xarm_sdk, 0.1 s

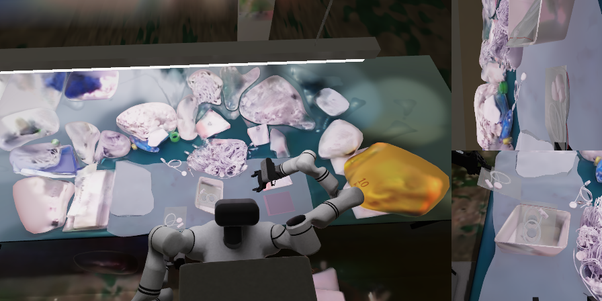R 283 -128 220, 6 53 -84, 100 0 7, 63. L 114 315 100, 91 7 -41, -42 3 -91, 3. Camera -142 33 1376, 46 -2 -89, -5 -100 0
right.set_servo_cartesian([282.7, -128.5, 219.8, 175.1, -32.0, 92.8])
right.set_gripper_position(833)
left.set_servo_cartesian([114.1, 314.8, 99.5, -114.5, 3.4, -87.0])
left.set_gripper_position(38)

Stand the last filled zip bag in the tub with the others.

right.set_servo_cartesian([282.6, -128.2, 219.8, 175.1, -32.0, 92.8])
right.set_gripper_position(850)
left.set_servo_cartesian([135.0, 309.6, 150.2, -115.5, 4.3, -94.9])
left.set_gripper_position(0)
